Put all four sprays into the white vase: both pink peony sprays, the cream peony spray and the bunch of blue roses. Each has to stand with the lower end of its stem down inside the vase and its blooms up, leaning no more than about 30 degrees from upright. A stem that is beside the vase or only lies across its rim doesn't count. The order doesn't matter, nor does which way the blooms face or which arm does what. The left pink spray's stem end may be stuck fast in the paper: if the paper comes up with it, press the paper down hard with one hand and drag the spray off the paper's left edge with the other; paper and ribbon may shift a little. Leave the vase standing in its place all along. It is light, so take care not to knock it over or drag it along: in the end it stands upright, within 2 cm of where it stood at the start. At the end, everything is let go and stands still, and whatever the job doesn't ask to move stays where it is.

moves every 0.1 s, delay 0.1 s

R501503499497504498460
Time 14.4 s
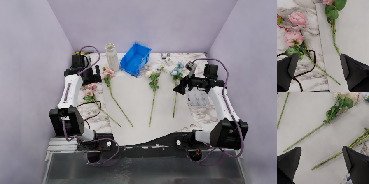C561 R560693369427549548563523574085 L431699380506583556598483514085

R501506497493508496460
R502511495487515492466
R502514492483520490493
R503515489480524488500
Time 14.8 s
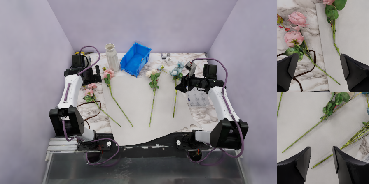C561 R561697369435557549571525565041 L431699380506583556598483514085

R506515489479527487500
R509514490478529486500
R509512492478530486500
R510510494479531485500
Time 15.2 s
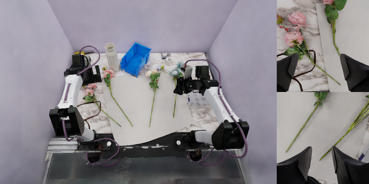C561 R561703363454576546587527542041 L431699380506583556598483514085

R510511496479531485500
R510512494479531485500
R510511493479531485500
R510510492480531484500
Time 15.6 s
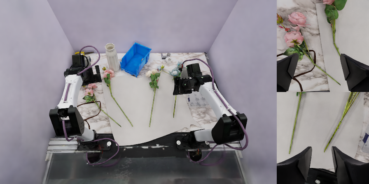C561 R563708361477590536597520513041 L431699380506583556598483514085

R510511491480531484500
R509523491482528485500
R508534492484525487500
R507537494490518490500
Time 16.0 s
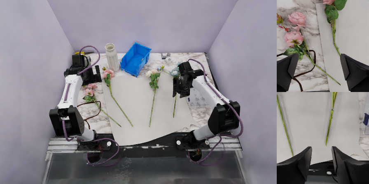C561 R564715359496598520599507485041 L431699380506583556598483514085

R505537496494512493500
R503525497498507495500
R501512503502504497500
R499503506503502498500
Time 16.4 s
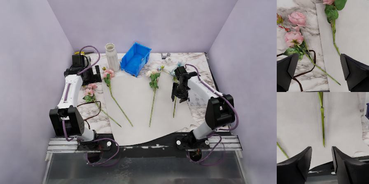C561 R565723356502599513597501476041 L431699380506583556598483514085

R500501505503501498500
R500501503
R501501502
hold
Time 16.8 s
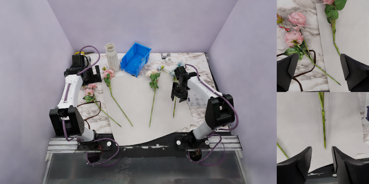C561 R565724357503599515597501476041 L431699380506583556598483514085

hold
hold
hold
R500503501
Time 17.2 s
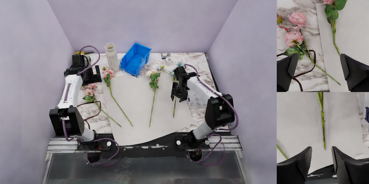C561 R565724357504599516597500475041 L431699380506583556598483514085

R501505502
R501508503500499500500
R501509504
R502510505499498500500
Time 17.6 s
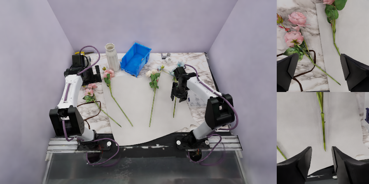C561 R565725358504599516597500475041 L431699380506583556598483514085

R503510505
R503510506
R504510505500497500500
R504510505500497500500
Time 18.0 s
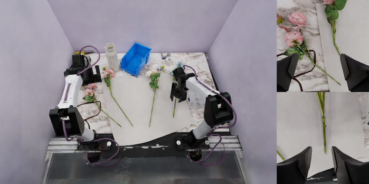C561 R565728359504599515597500476041 L431699380506583556598483514085

R504510505500497501500
R505510506
R505510506
R504510505
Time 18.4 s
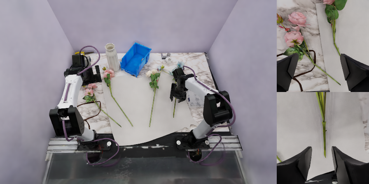C561 R565731360504599516597500477041 L431699380506583556598483514085

R503510503
R502510502
R502510502
R502510502
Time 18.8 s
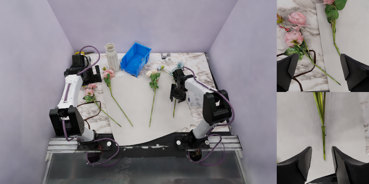C561 R565733360504599516597499477041 L431699380506583556598483514085

R502510502
R502510502
R502510502
R502510502
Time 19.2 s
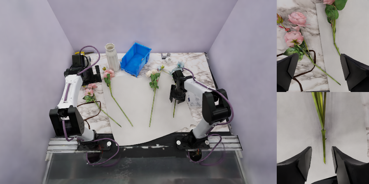C561 R565736360504599516597499477041 L431699380506583556598483514085

R502510501
R502510502
R502510502
R502510502
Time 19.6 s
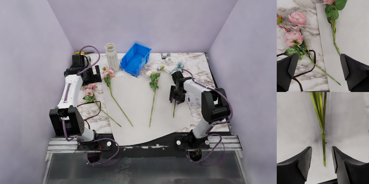C561 R565739360504599516597499477041 L431699380506583556598483514085

R502510502
R502509501
R502510502
R502510501
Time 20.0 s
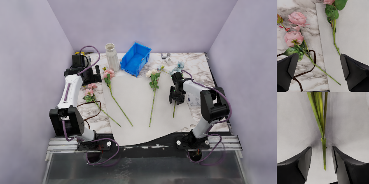C561 R565741360504599516597499477041 L431699380506583556598483514085

R502510502
R503511501
R500500500500500500500
hold
R500499500
R502500500
R502499500500500500460
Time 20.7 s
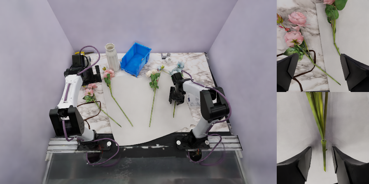C561 R565742360504599516597500477041 L431699380506583556598483514085

R502500500500500500460
R504500500500500499474
R503500499
R503500499
